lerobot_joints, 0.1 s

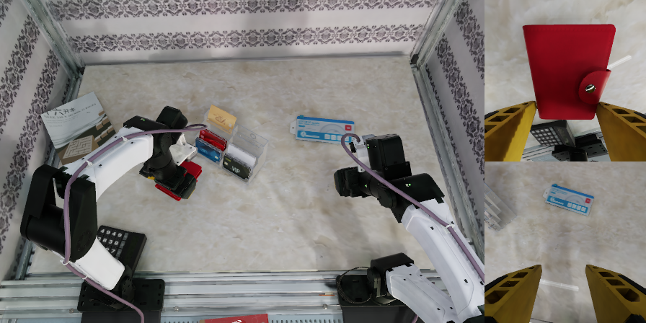R joints 13 51 39 -44 0 2, 236 -256 146, 56 11 -82, 18 -98 -1, 59. L joints -23 94 64 -59 0 9, 260 196 82, 2 1 -100, -52 -85 -2, 78. Camera -159 -12 942, 49 2 -87, -1 -100 -4
{"right_j1.pos": 12.7, "right_j2.pos": 50.5, "right_j3.pos": 39.1, "right_j4.pos": -44.0, "right_j5.pos": 0.5, "right_j6.pos": 2.4, "right_grip.pos": 64, "left_j1.pos": -23.4, "left_j2.pos": 93.9, "left_j3.pos": 63.6, "left_j4.pos": -59.0, "left_j5.pos": 0.0, "left_j6.pos": 9.0, "left_grip.pos": 84}

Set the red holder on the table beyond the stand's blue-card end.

{"right_j1.pos": 12.7, "right_j2.pos": 50.5, "right_j3.pos": 39.1, "right_j4.pos": -44.0, "right_j5.pos": 0.5, "right_j6.pos": 2.4, "right_grip.pos": 65, "left_j1.pos": -15.5, "left_j2.pos": 96.8, "left_j3.pos": 68.7, "left_j4.pos": -60.3, "left_j5.pos": 1.4, "left_j6.pos": 20.1, "left_grip.pos": 78}
